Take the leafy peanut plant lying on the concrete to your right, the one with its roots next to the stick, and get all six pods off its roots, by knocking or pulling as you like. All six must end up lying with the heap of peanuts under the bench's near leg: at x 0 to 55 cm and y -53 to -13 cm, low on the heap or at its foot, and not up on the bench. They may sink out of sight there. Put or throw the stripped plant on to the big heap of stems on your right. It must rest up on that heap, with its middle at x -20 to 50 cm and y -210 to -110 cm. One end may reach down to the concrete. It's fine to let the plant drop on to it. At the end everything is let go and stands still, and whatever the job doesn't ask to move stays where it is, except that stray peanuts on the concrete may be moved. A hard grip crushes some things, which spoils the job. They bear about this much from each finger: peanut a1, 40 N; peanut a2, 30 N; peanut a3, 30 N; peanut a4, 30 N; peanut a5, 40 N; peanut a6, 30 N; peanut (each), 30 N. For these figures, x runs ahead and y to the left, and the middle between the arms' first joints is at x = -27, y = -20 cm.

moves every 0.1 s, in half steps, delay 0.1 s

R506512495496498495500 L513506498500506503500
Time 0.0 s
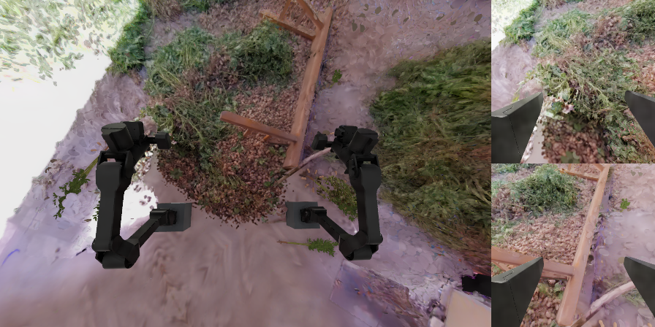C577 R597651319500561579600501500086 L417652318497564577600504500086

R514524489492494489500 L526514498501510504500
R529550475481486479500 L555530496503520510500
R541570464474480472500 L575540493505528514500
R555594453466474468500 L598554491506538518500
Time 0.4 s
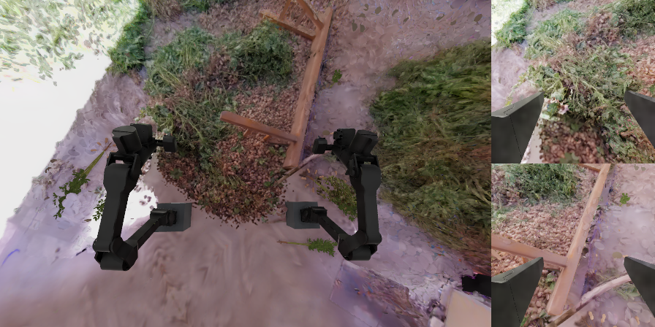C577 R602660315501570571599489509086 L427658317504563578599510487086

R561606448460470467500 L610558489507542522500
R566614445457466470500 L616562487508544524500
R565616443458464474500 L618562486509544521500
R567616442460464483500 L616564487510542520500
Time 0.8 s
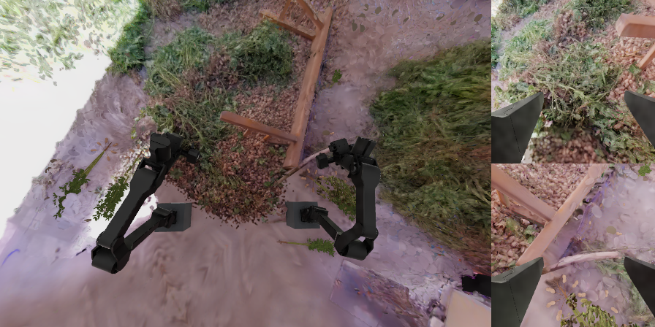C577 R615681303503587550590476536086 L450670314519560578588526459086

R565616440462464489500 L616564487512540519500
R565616443465464497500 L619562488513536520500
R565616443467464503500 L619562488514536519500
R562612446472466509500 L616562487513534518500
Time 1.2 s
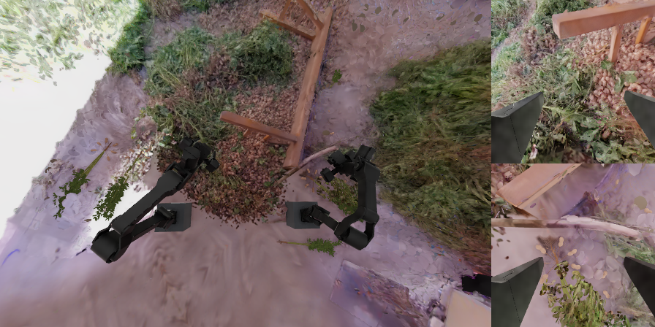C577 R628704292496596527577486562086 L473683312531557576570541441086

R560608447477468513500 L614564489513532518500
R549590455484474512500 L616562487515530516500
R542574463490478513500 L616562487516528515500
R523540480494490509500 L613560487516526515500
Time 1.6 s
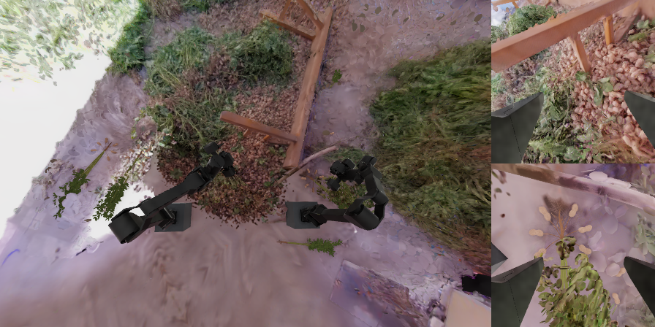C577 R639723283484598513565501576086 L496696310541554573550554432086

R508512494 L609558488516524515500
L590546492514518512500
L575540493512516509500
L539522498506508505500
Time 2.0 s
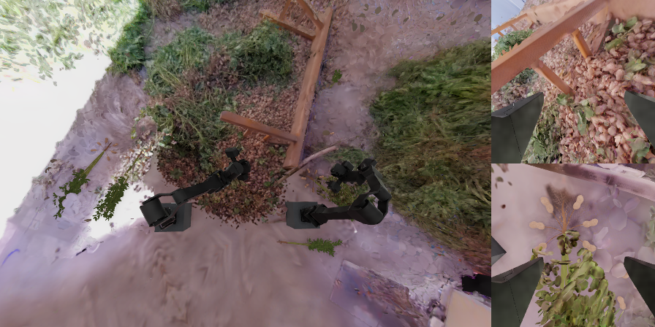C577 R640724282482598512564502577086 L515706308547551572534565432086

L514508499
hold
hold
hold
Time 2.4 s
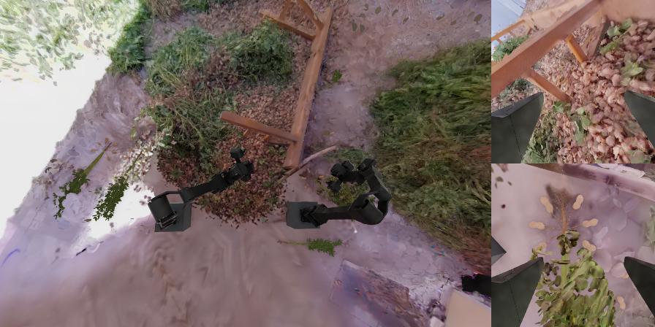C577 R640724282482598512564502577086 L517707308548550572533566432086

hold
R505508494
R509516486502500503500
R520536470506500508500
R529552458508500511500
R539566445511500514500
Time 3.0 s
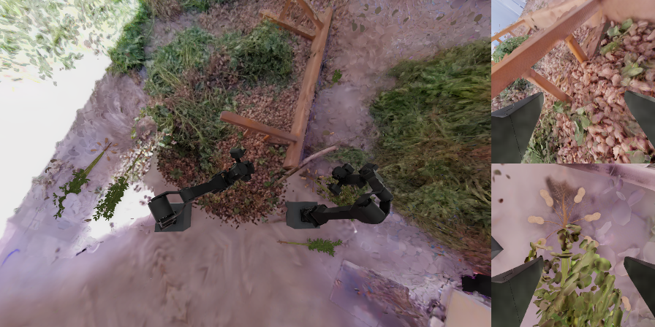C577 R644731277478596516564502577086 L517707308548550572533566432086

R543574437512500516500
R546572438514498515500
R547568442512498513500
R550556447509500508500
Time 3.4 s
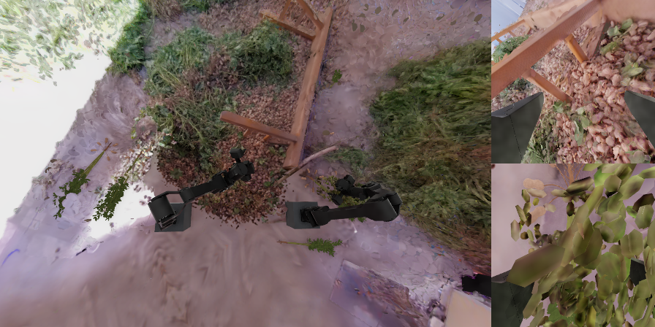C577 R653745265468592524563501578086 L517707308548550572533566432086

R550546450505500506500
R550534457
R545530461
R540524467
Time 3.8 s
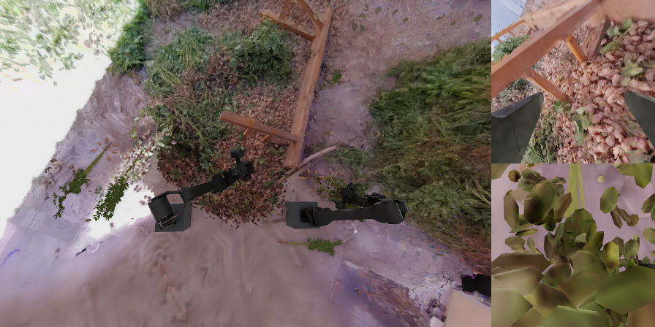C577 R662753256466590526563501578086 L517707308548550572533566432086

R534520472
R524512479
R519510486
R507506492
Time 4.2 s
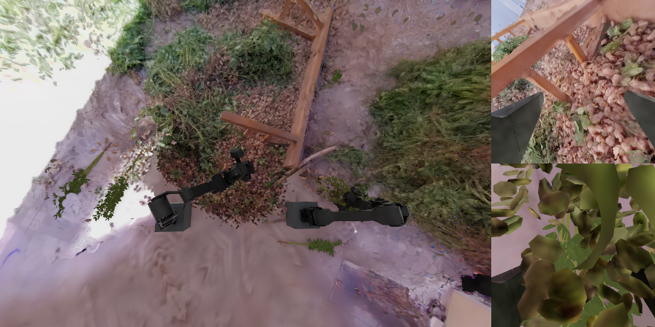C577 R668756252466590526563501578086 L517707308548550572533566432086

hold
hold
hold
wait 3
R500500500500500500472
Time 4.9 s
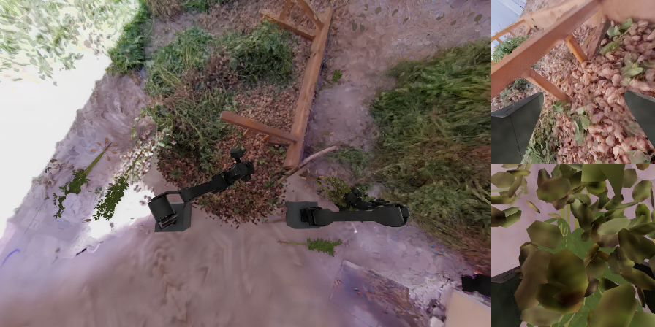C577 R668756251466590526563501578086 L517707308548550572533566432086

R500500500500500500472
R500500500500500500463
R501498502500500500477
R501498502500500500464
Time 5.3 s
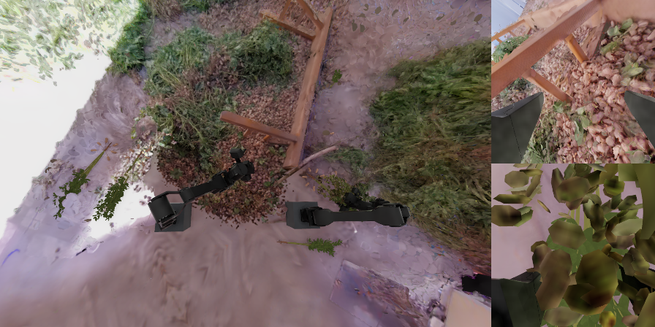C577 R667756251465590526563502578057 L517707308548550572533566432086

R503498500500500500465
R503484500502500499466
R502468499499502498466
R500436500
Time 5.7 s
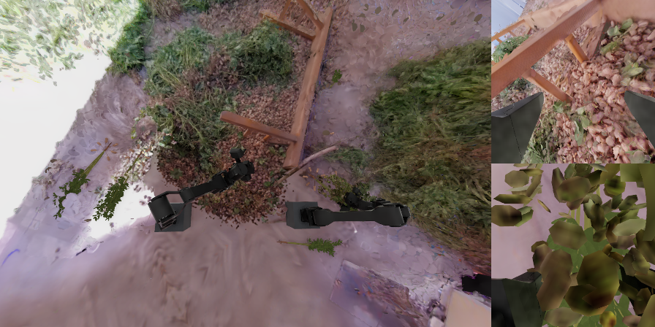C577 R668753251466590527563501578056 L517707308548550572533566432086

R498410501499500498490
R497384512498496497490
R494372519496492495490
R485368534496486495490
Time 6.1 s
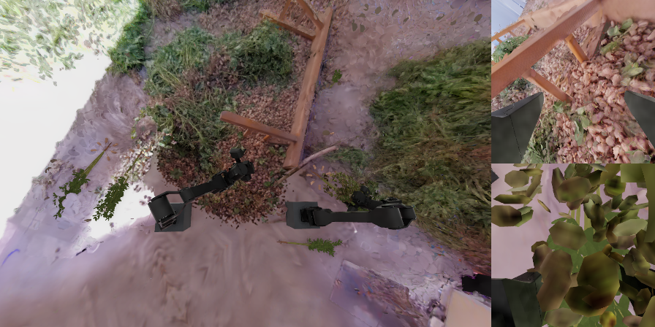C577 R668732254467591524561501579056 L517707308548550572533566432086

R481372542496484495490
R464386552494478492490
R452400559494474489490
R428424567494468482490
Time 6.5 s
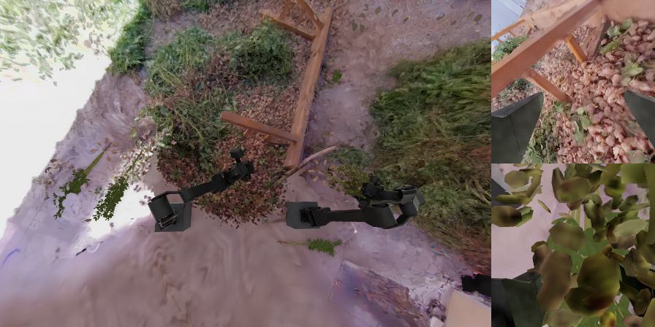C577 R662709264469594517548500587056 L517707308548550572533566432086

R414440572495466476490
R400454576498464474490
R398458577501462472490
R396462579505462471490
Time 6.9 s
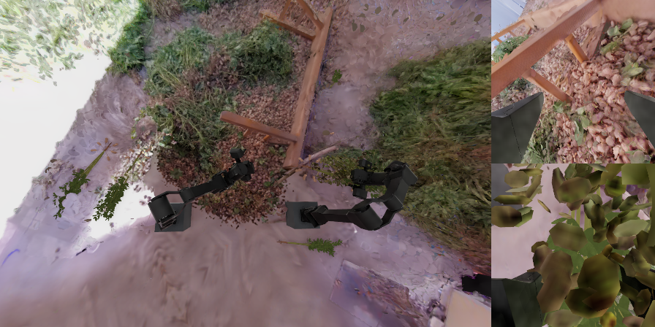C577 R643698279483598510524495597056 L517707308548550572533566432086

R395462580508462471490
R396462581513464475490
R396462581517466477490
R395466580521472479490
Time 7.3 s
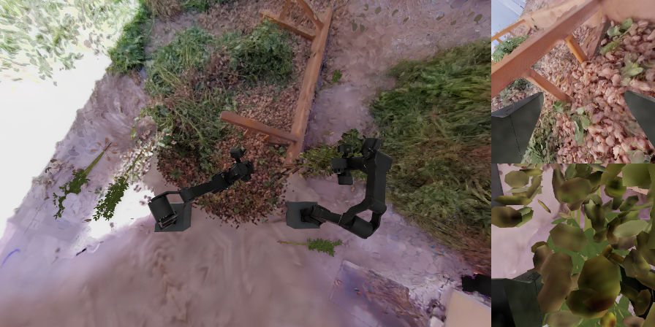C577 R622690296497599516496484599056 L517707308548550572533566432086

R392470579524474482490
R390486573528478487490
R388502567528478491490
R383524561529482495490
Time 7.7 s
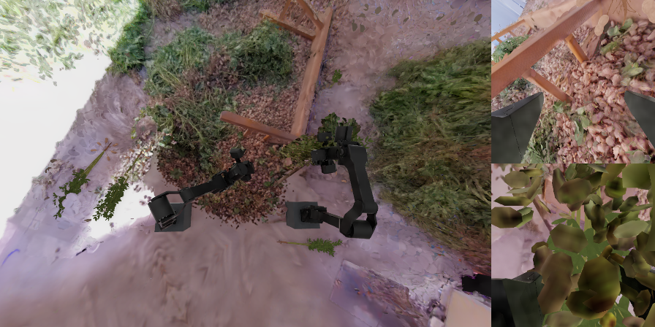C577 R600688311503594533477468592056 L517707308548550572533566432086

R381532558530484497490
R384540553528488501490
R386538551528490504490
R407532543525494506490
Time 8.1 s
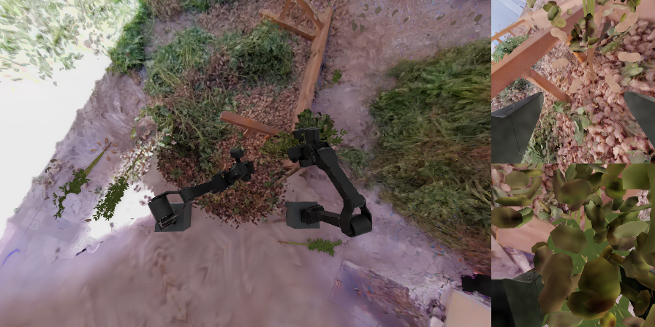C577 R576695323499586552469451581056 L517707308548550572533566432086

R424526535522496506490
R460514520512498503490
R488504507
R504498499
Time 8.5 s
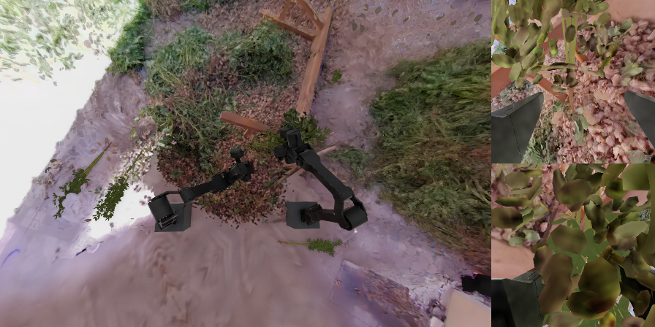C577 R566699327495580560468442575056 L517707308548550572533566432086

hold
hold
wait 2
R501506502 L508508514500500500492
R500512503 L518514524500500500492
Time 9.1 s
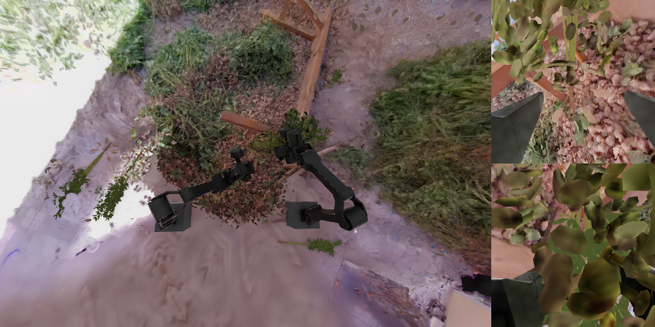C577 R567699327496580560468442575056 L517708308548550572533566432081

R502518503 L532528549500502500478
R504520505 L544538565502502499483
R502514503 L549542571502502499474
R501506502 L548544567502502499494
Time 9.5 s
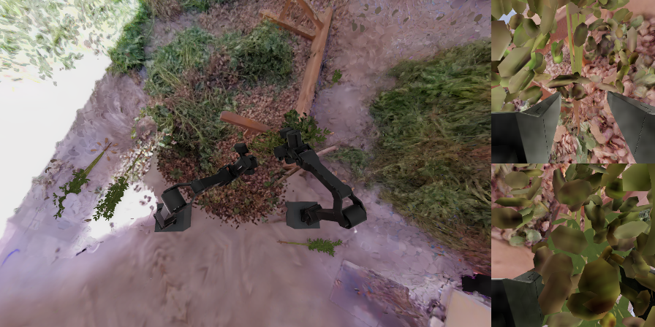C577 R567702328496580560469442575056 L524715320548550572533566432051

L540536560502502499484
L536534551
L530528540500500500491
L525524533
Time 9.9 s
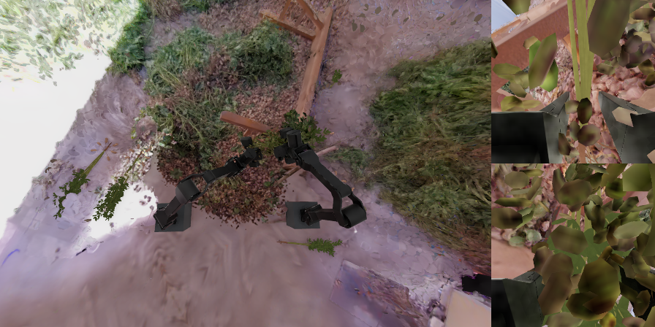C577 R567702328496580560469442575056 L532722331549549572533566433035

L512516519500500500523
R502500499 L505506506500500500528
R504498499 L500500500500500500538
R507496500 L499504498498500501526
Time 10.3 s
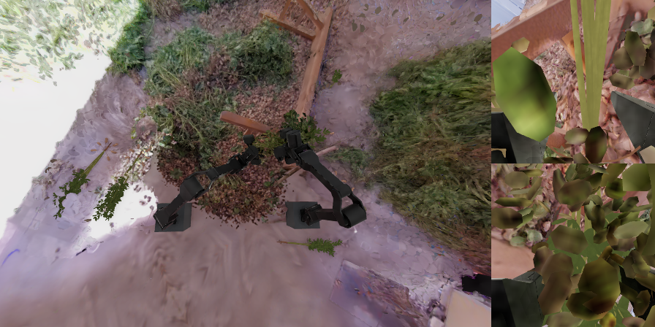C577 R568702328496580560468442575056 L533724333549549572533566433070

R515496496 L499504498498500501516
R519492496
R528486497
R532484499
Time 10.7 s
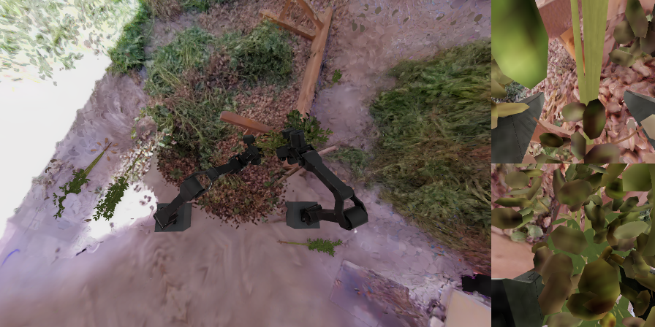C577 R571701327496580560469442575056 L533724333549550572533566432085

R534480499
R537478499 L497504502
R534480502 L492508503
R531482501 L488512504
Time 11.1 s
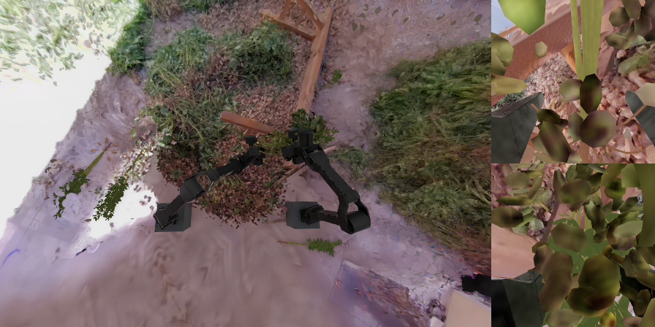C577 R576698327492581559468442575056 L537721331553547570533565432087

R528486501 L483516508499496506500
R524488502 L483516508499496506500
R511490502 L493514500498498504479
R504496499 L508492497500502497479
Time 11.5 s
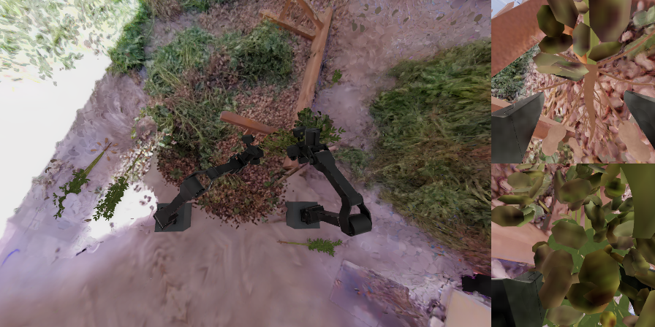C577 R581696327496580560469442575056 L533725333548550572532566432073

R508492501 L503494500502500499479
R511492502 L500498503500500500495
R521486501 L498500501500500500493
R532482499 L497500502500500500505
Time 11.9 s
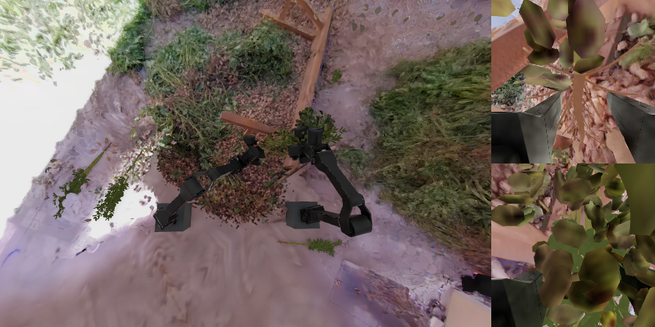C577 R583694328495580560469442575056 L534724332550549571532566432052

R539478498 L496504501
R542478499
R536476501 L501496492500500500508
R533478500 L494494489500500500508
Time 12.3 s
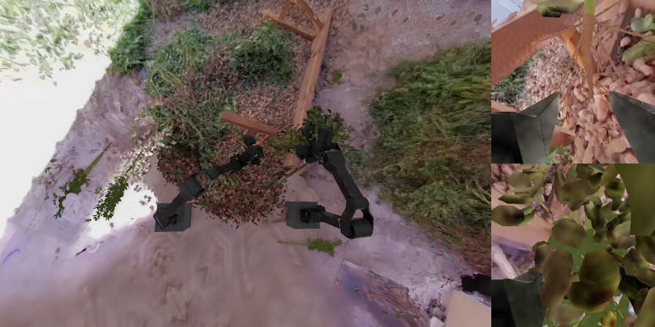C577 R592690327496580560469442576056 L533724333549550572533566432056

R527482499 L482482473500500500519
R524484499 L474472462502500499514
R520486500 L462462443500500500517
R517488500 L454456429498500501508
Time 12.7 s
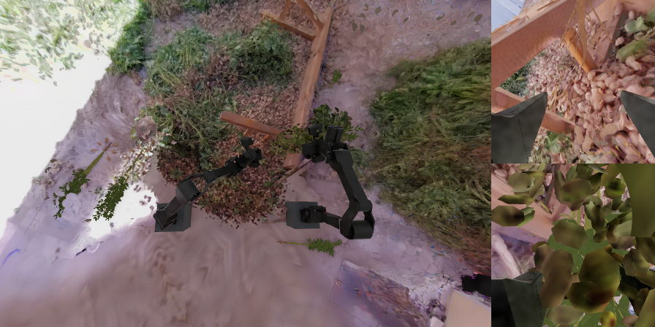C577 R597687327496580560469442576056 L528719325548550572532566433081

R510492500 L449456423497500500505
R507494500 L448454424
R503496500 L458462439498498501500
L468468451
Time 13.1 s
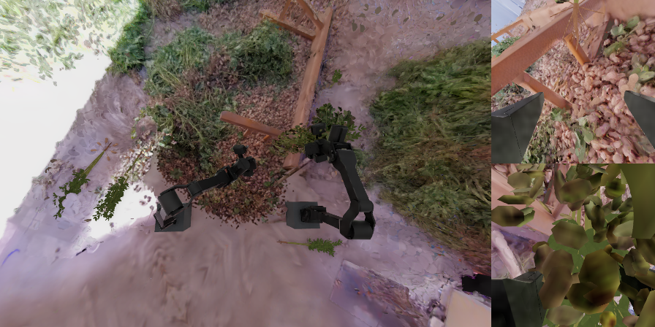C577 R599686327495580560469442576056 L519709311548550572533566432085

L482484473
L493496490
hold
hold
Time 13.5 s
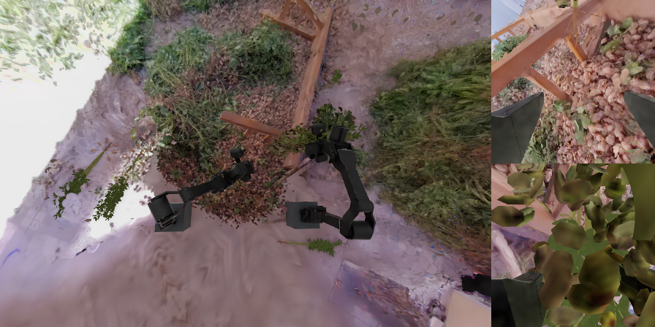C577 R599686327496580560469442576056 L516707308547551572533566432085

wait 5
R512490496498506501490
R525482493501510502490
R552464486502524503490
R571452478504532505490
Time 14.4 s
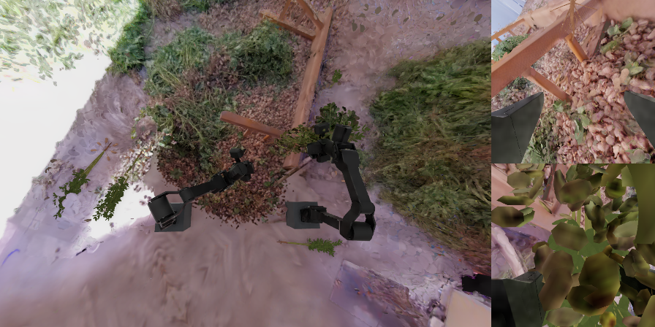C577 R603682326498580560475441577056 L516707308547551572533566432085

R595444476506546511490
R606448477510552513490
R612462483513560518490
R610470489517562520490
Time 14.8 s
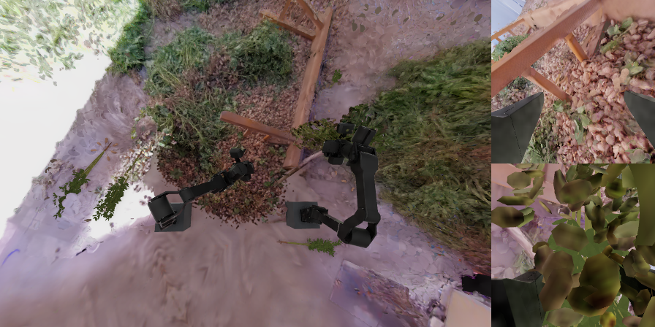C577 R624672321514576563507436576056 L516707308547551572533566432085

R614482494519564521490
R615486496520564520490
R617488499523564520490
R619486498524564519490
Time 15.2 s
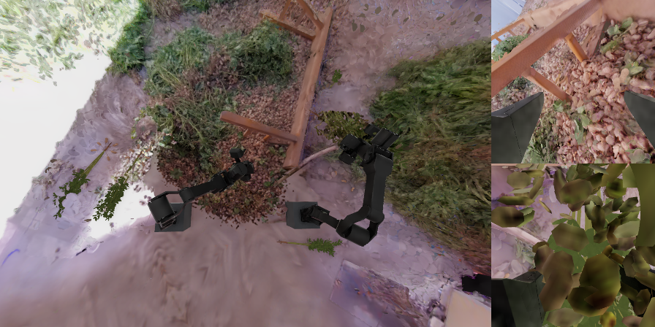C577 R647669320533571563547430554056 L516707308547551572533566432085

R622488498527562519490
R623486497530562520490
R625490496533560517490
R625490493535560516490
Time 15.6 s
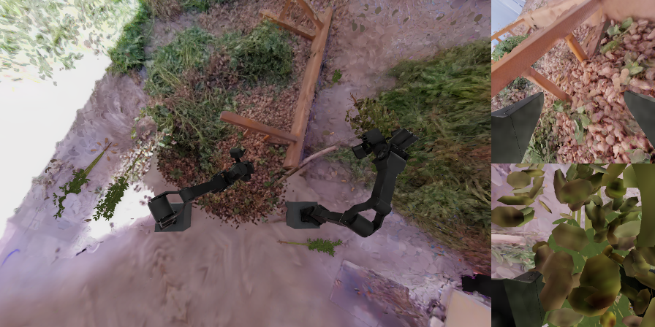C577 R671667320550564558572431513056 L516707308547551572533566432085

R626502487538558517490
R626508480538558517490
R626514475541556514490
R629520468542556513490 L503496500
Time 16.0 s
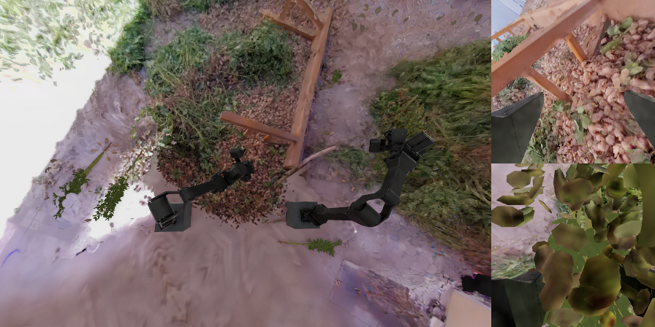C577 R696668316566556550574442466056 L516707308547551572533566432085

R627524466546554511490
R628524463546552511490
R631524464549550508490
R632526463550550507490
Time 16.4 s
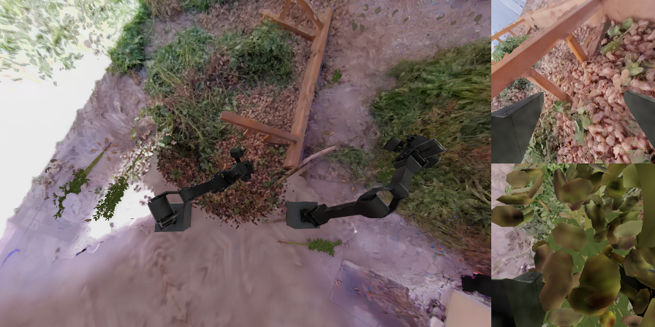C577 R722674310579547539557464426056 L516707308548551572533566432085

R632530463548546504490
R632534463545542503490
R622544465537534502490
R611552468528528501490
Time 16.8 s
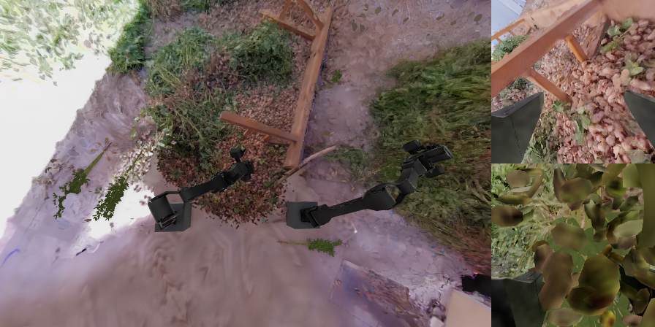C577 R748681302588539526532491406056 L516707308547551572533566432085

R591552474518520501490
R573548480513514500490
R537528489507506500514
R510510497502502499514
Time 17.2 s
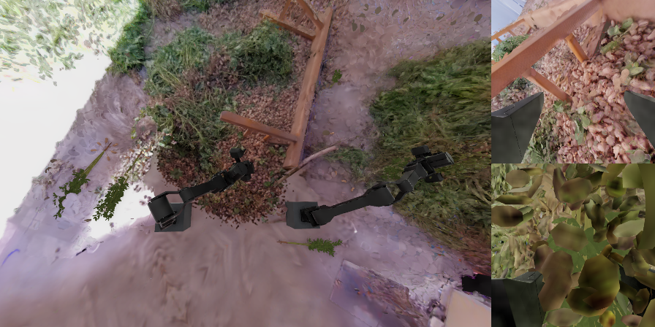C577 R762691298590537520522501402056 L516707308547551572533566432085

R499504498500500500530
R497506500498500501516
R490496500500500503510
R485488496
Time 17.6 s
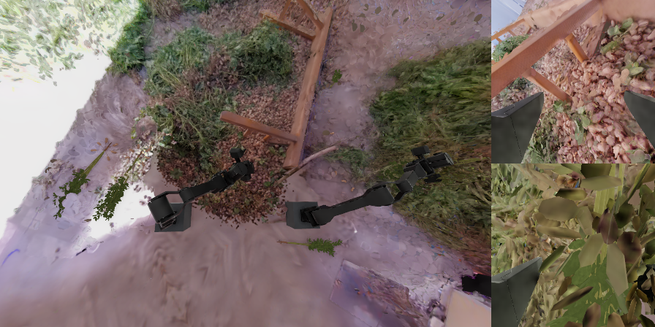C577 R762690298591537520522500402087 L516707308547551572533566432085

R467472493
R453460488
R440444487
R432436486
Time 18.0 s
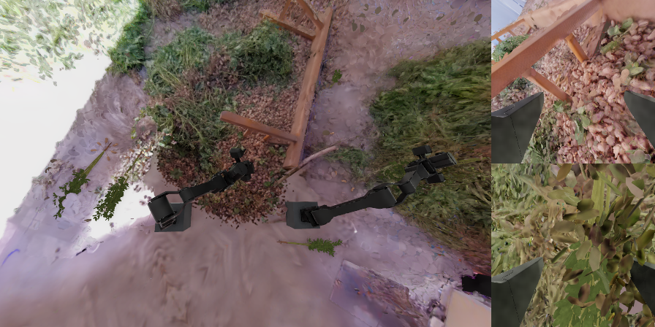C577 R754681297590537520522500402086 L516707308547551572533566432085

R432438484
R435438484
R443450488
R452460489
